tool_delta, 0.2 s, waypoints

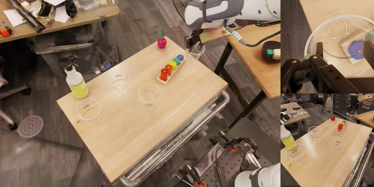R 271 676 687, 1 100 1, -92 1 -38, 56. Camera 768, 0 84 54, 100 0 0

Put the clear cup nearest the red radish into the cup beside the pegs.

R503502491498501499500
